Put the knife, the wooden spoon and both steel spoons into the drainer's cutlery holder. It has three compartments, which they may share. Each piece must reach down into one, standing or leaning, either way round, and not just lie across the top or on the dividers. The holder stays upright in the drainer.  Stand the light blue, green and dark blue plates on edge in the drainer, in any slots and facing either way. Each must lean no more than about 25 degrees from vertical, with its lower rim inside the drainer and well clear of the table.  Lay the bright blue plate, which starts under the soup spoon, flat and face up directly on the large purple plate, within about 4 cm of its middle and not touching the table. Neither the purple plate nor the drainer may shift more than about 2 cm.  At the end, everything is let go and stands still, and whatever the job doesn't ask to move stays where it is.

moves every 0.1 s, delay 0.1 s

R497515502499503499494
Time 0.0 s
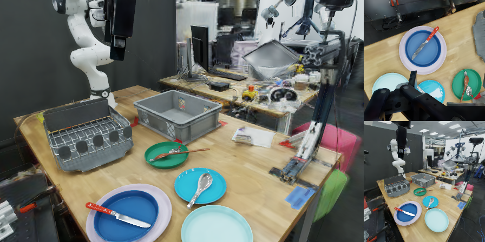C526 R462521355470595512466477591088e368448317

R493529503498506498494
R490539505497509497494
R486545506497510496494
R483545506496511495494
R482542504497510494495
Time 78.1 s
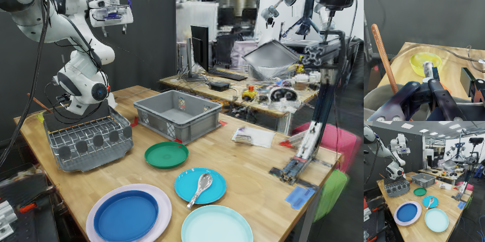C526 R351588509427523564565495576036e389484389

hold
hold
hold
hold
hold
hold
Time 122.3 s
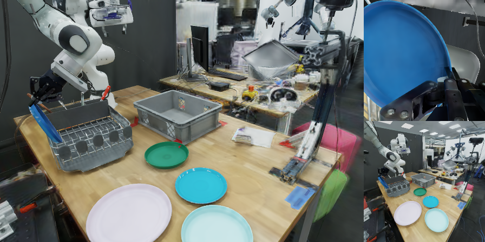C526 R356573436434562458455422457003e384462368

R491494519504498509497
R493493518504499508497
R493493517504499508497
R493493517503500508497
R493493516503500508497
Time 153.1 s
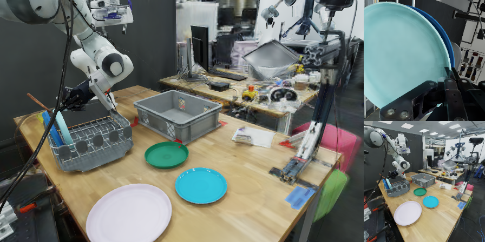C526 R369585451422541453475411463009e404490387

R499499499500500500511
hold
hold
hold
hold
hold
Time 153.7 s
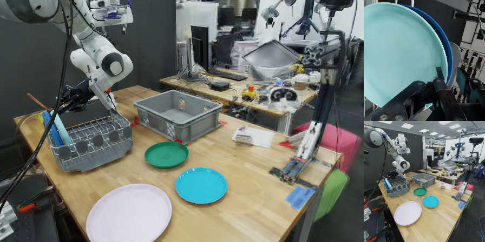C526 R369585451422541453475411463025e403489387

hold
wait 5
R508497505505502493500
R516494510510503487500
R530492504513502483500
R542490493514499481500
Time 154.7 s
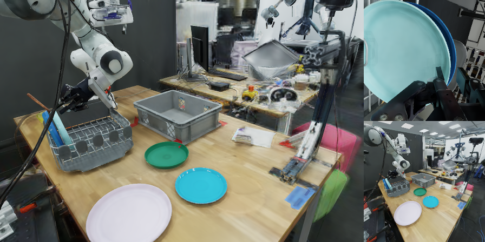C526 R370584453423547457470414459025e403486385

R542493486512498483500
R544496481512497484500
R546499479512497485500
R545502479511496486500
R547501479511496485500
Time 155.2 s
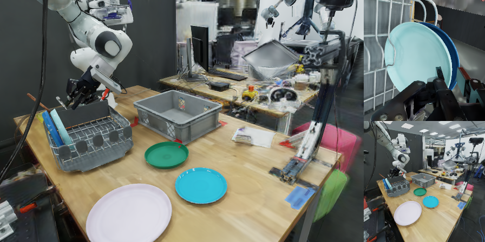C526 R386581450437570466453431445025e398472375

R549500479512496484500
R545499481511496485500
R546499480512496485500
R548501479512496484500
R543502481511496485500
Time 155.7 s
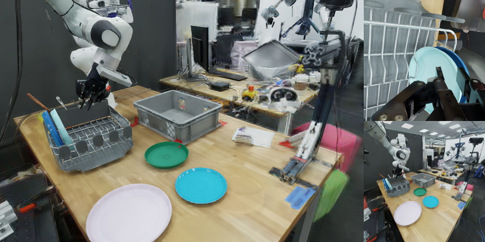C526 R402582445451584476445449434025e395464366

R544505480511496485500
R545508481512496484500
R541509483510496486500
R541512482511496485500
R543514482511496484500
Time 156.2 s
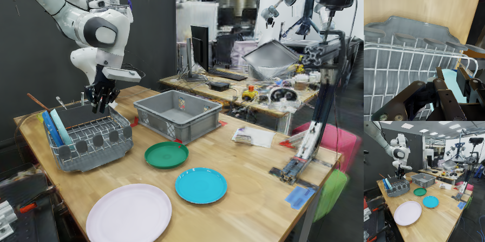C526 R416584440466593487440468427025e391458358

R538513484510496486500
R538516483510496486500
R539519484511496485500
R536519486510496486500
R536523485510496485500
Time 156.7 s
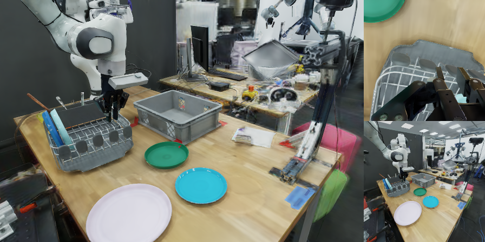C526 R429591435484599501439491422025e390456353

R536525486510496485500
R534524488510496486500
R535527488510496486500
R535530489510496487500
R534531491509497488500
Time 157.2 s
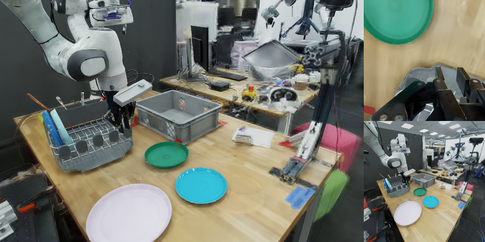C526 R442600430504598517442516420025e392456353

R525526495506498492500
R521524499506498493500
R517520502506498494500
R516518503506498495500
R515517501505499496500
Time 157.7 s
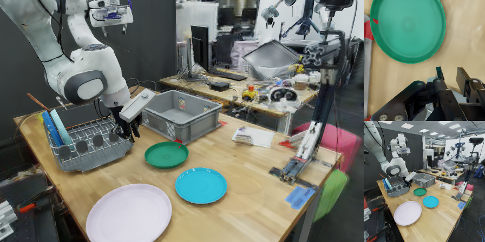C526 R449607427514596524447528420025e398460356

R513515501504499497500
R512514502503499497500
R510513503503499497500
R509512504503499498500
R509513503503499498500
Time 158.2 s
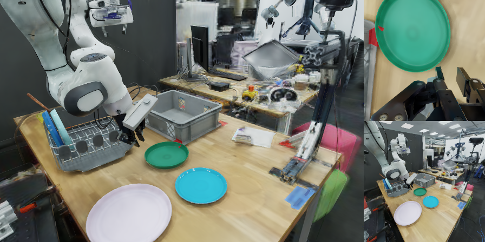C526 R453611426519594529449534421025e403463357

R508511503503499499500
R506510503
R504508504
R502506505
R502505506
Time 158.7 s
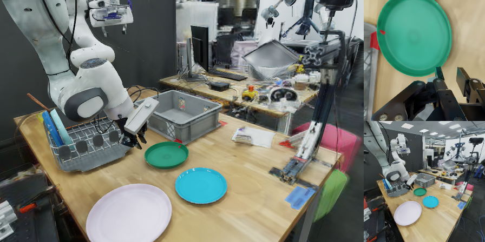C526 R455612425521593531449537422025e406464358

R502505506
R503505505
R503504504
R503503504
R503502504
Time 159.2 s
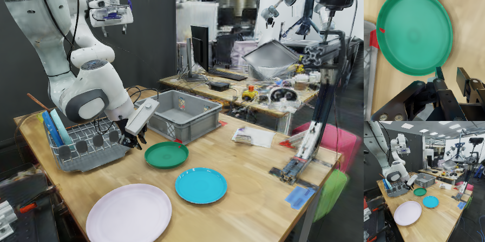C526 R455613425520593531451537421025e408465358

R501500503
hold
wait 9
R505512495
R511526491
R512528490
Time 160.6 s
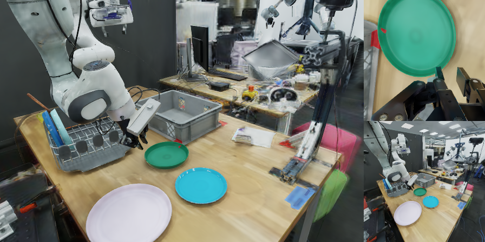C526 R456614426520593532451537421025e409467359

R517537490
R520540492
R518534496
R517532500
R515529503
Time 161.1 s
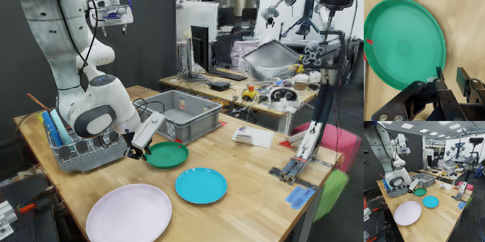C526 R459625422519593531449536422025e417473360

R513524504
R512522505
R511519504
R510517504
R508513503
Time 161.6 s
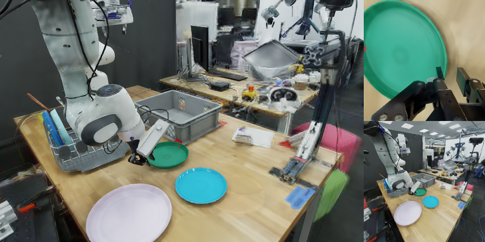C526 R461631424519593531448537422025e422479363

R508513503499498498500
R507513503499498498500
R507513502499498497500
R506513503499498498500
R506513502
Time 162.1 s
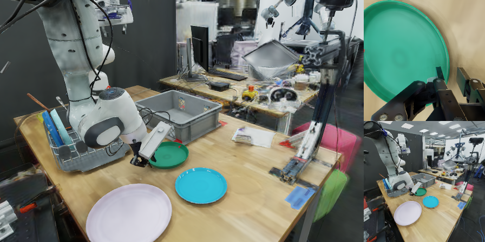C526 R462634425519593531449537422025e423482364

R506511502
R506509501
R506508500
R505507500
R505506500
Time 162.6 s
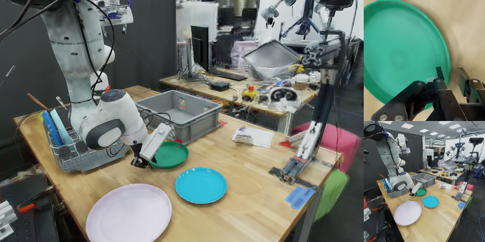C526 R462635425519593531449536422025e424483365

R504506500
R503504501
R502502501
R501501500
hold
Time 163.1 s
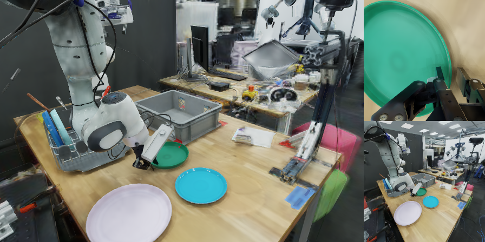C526 R464637425520593531451537421025e424485366

hold
hold
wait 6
R499498499500501500474
R499498499500501500474
R499499499500501500475
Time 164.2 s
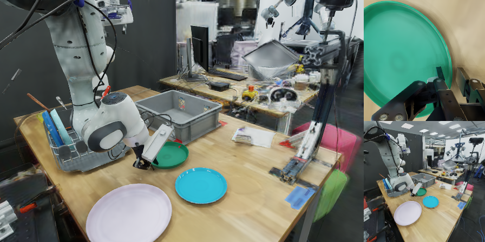C526 R464637425520593531451537421017e424485366

R499499499500501500491
hold
hold
hold
hold
hold
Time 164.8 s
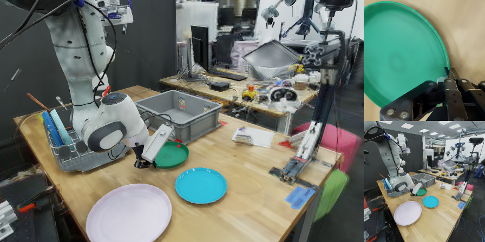C526 R464637425520593531451537421003e424485366

hold
hold
hold
hold
hold
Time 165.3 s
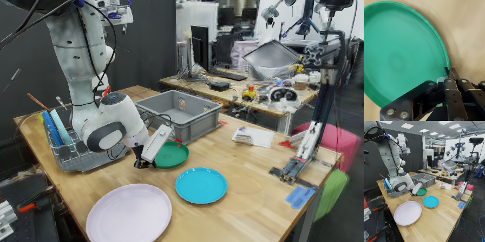C526 R464637425520593531450537422003e423484366

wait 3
R500483500
R500468500
R496453500497500504497
R491443500494501507497
R483434501489501512497
R478428503486502516497
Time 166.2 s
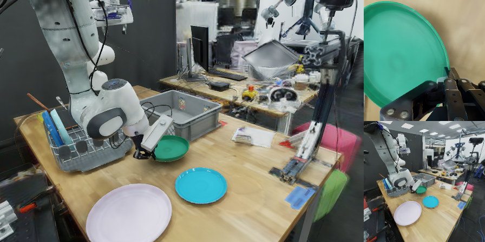C526 R464626426518594528449533421003e417475362

R475426503484503518497
R477426504483503519497
R481429505483504519497
R485433506483504519497
R487436508483504519497
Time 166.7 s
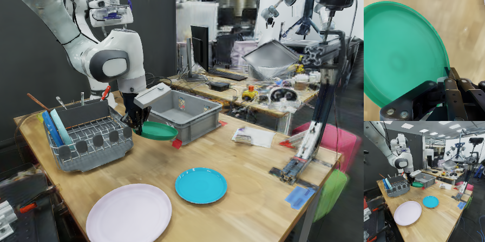C526 R452598426495600508441503419003e399459353

R488438510483503519497
R486440512483503520497
R485441514483504520497
R480445516482504520497
R478451519482504520497
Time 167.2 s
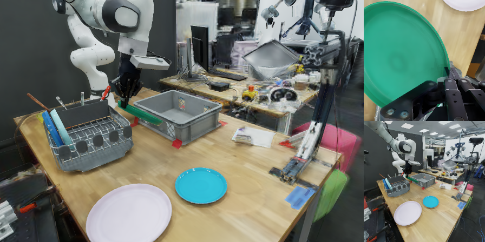C526 R442572427470595487441471425003e395457351

R471460523482504521497
R466468525481504521497
R466480526483503519497
R467490525485503516497
R472497523488503514497
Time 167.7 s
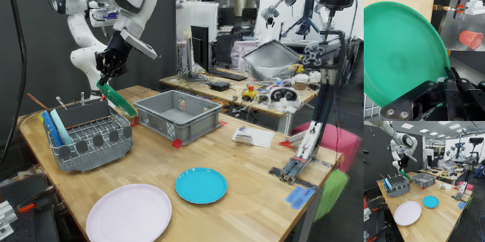C526 R423554433446578468450440437003e399462359

R472504521490503511497
R471507520491502510497
R471509519492502509497
R470513519492502508497
R470516520493502507497
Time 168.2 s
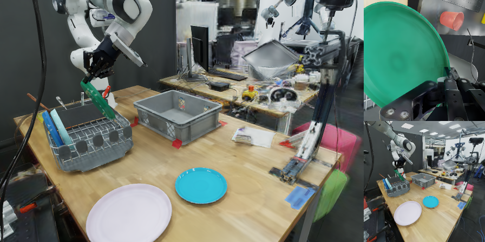C526 R408555438437568462456429444003e401466365

R472518519494502506497
R471520519494502506497
R471522519495502506497
R471523520495502506497
R470524521495502505497
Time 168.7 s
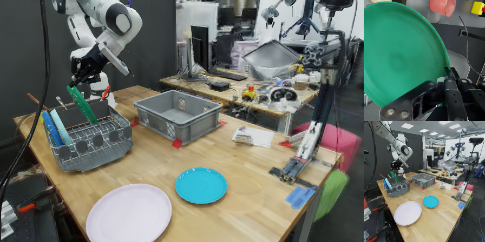C526 R391560443432560458462422451003e401470371

R470524521495503505497
R472523520496503505497
R483519517497502504497
R488517515498502503497
R491515515498503503497
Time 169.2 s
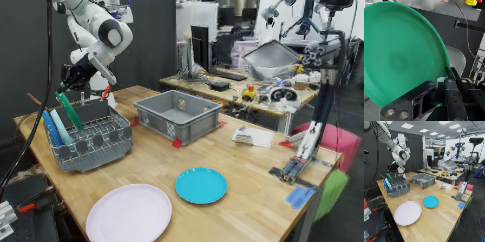C526 R378566447429554455466418455003e400474376

R492513515498503503497
R493512515498503503497
R495512514499502502497
R497512514
R499511514499502502497
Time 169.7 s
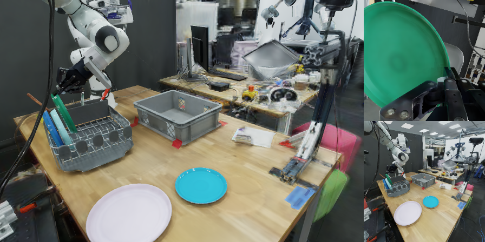C526 R373568449427552455467416457003e400476378

R499510513499502502497
R500510513499502502497
R501510514499502502497
R503509513
R504508512
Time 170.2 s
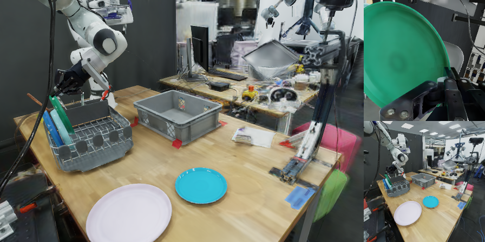C526 R370569449427551455468415457003e400477379

R505507511
R505507511
R505507511
R506506510
R506505507
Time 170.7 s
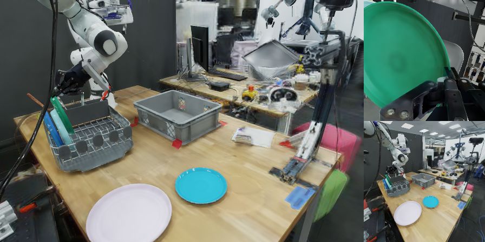C526 R370570451426550455468415458003e400478380

R506502504
R504499500
R503497498
R501496496
R500497496
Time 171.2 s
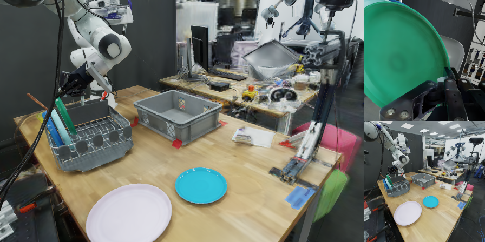C526 R371572453424549456469415458003e403481382

R500498496
R500499496
R501500496
R501500496
R501500497
R501501497
R501501497
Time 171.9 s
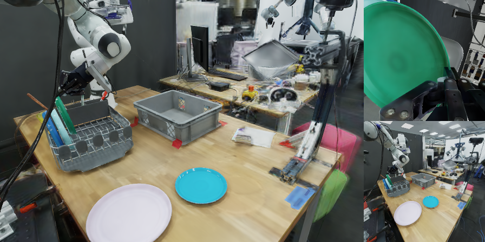C526 R371571453425549456469414458003e402481381

R500502497
R499502497
R499502498
hold
hold
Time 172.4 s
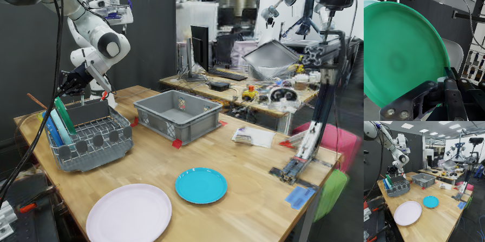C526 R371571452425549455469414459003e402480381

hold
R501501502
R501501502
R500501502
hold
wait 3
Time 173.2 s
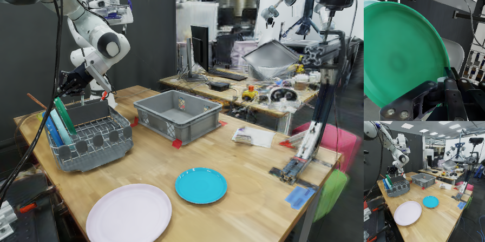C526 R371571452426549455468415458003e402480381

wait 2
R500504500
R499508501
R499512500
R499515500
R500515501
R502515502
R504513504
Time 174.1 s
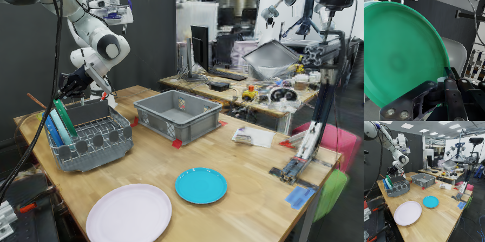C526 R371574452426550456467415459003e402481381

R505512505
R507514506499499503497
R508515508499499504497
R508518509498499505497
R507519509498498506497
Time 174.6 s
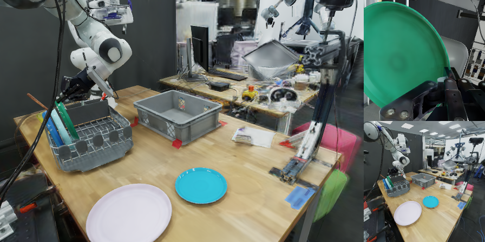C526 R373577453425549456467414460003e403483383

R506517507498498506497
R505515506498498505497
R505512505498498505497
R505511504499497504497
R505510504499497504497
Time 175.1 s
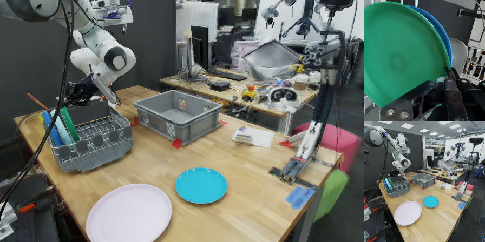C526 R374582454423546456470413462003e405489386

R504509504499497504497
R503507503499498504497
R503505503499498503497
R502503502499498503497
R502502502500498503497
